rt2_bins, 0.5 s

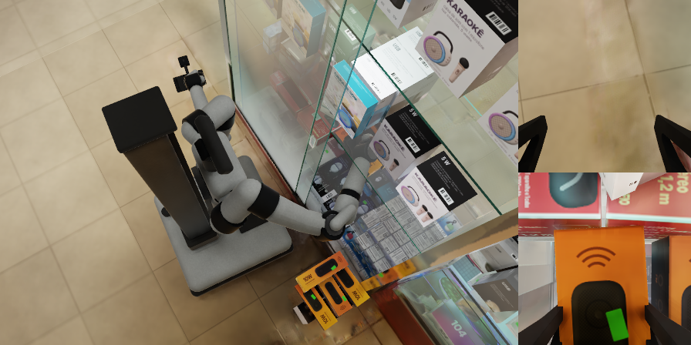R 550 -26 38, -5 46 -88, 99 12 0, 55. L 124 629 -199, 6 57 -82, 99 -10 0, 89. Base. Camera -45 -480 1554, 14 31 -94, 90 -43 0

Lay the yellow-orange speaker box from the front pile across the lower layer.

0 85 79 155 131 126 81 214 128 128 128 128 128 128 3 128 128 128
